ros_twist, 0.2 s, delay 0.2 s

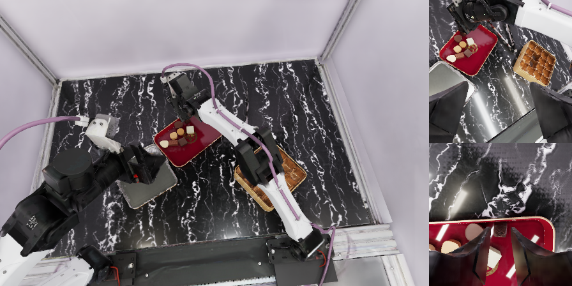R 512 32 55, 53 33 -78, 55 -84 2, 31. L 234 105 331, 74 -54 -40, -41 -83 37, 87. Camera -19 -45 915, 41 -3 -91, -9 -100 -1

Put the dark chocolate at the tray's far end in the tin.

right_twist: {linear: {x: -0.004, y: -0.003, z: -0.030}, angular: {x: 0.00, y: 0.03, z: -0.02}}
right_gripper: {position: 0.031}
left_twist: {linear: {x: 0.000, y: 0.000, z: 0.000}, angular: {x: 0.00, y: 0.00, z: 0.00}}
left_gripper: {position: 0.087}
